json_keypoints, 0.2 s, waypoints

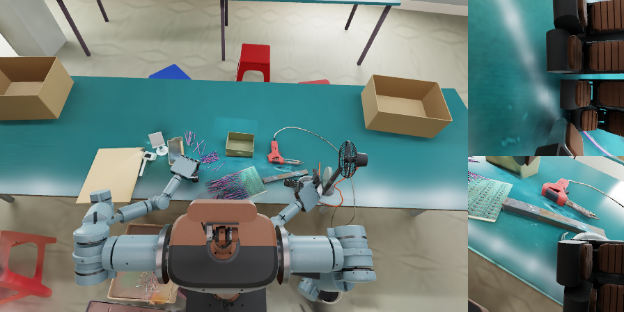R 387 -333 124, 56 49 -67, -32 87 37, 144, tips -79 -43 124, -125 -204 92, -100 -217 86, -14 -82 62, 5 -92 53. L 501 179 1, -1 3 -100, 100 -1 -1, 0, tips -71 88 94, -66 99 98, -38 89 79, -12 82 62, 8 92 53. Camera -156 -18 1219, 53 -1 -85, 0 -100 2
{"right": {"points": [320.1, -391.7, 204.3, 413.5, -405.4, 93.6, 361.0, -261.6, 153.7], "thumb": [-79.0, -42.7, 123.7], "index": [-125.2, -203.6, 91.8], "middle": [-100.4, -216.8, 86.2], "ring": [-14.1, -81.5, 61.8], "little": [5.5, -91.8, 52.8]}, "left": {"points": [502.2, 175.5, 121.2, 511.0, 178.8, 1.2, 491.0, 179.0, 1.4], "thumb": [-71.4, 88.1, 93.7], "index": [-66.2, 99.3, 98.5], "middle": [-37.9, 89.4, 78.9], "ring": [-12.0, 82.4, 61.8], "little": [8.3, 92.0, 53.4]}}

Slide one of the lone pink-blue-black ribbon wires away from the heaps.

{"right": {"points": [344.3, -386.1, 202.7, 435.2, -388.4, 89.0, 376.3, -251.1, 158.5], "thumb": [-78.7, -42.7, 123.7], "index": [-125.4, -203.9, 91.4], "middle": [-100.5, -217.0, 85.9], "ring": [-14.1, -81.5, 61.7], "little": [5.5, -91.8, 52.7]}, "left": {"points": [487.1, 187.6, 119.2, 495.7, 191.3, -0.8, 475.7, 190.8, -0.6], "thumb": [-71.0, 87.6, 94.1], "index": [-65.9, 98.6, 98.0], "middle": [-37.7, 88.7, 77.9], "ring": [-12.0, 82.1, 61.1], "little": [8.3, 91.8, 52.8]}}
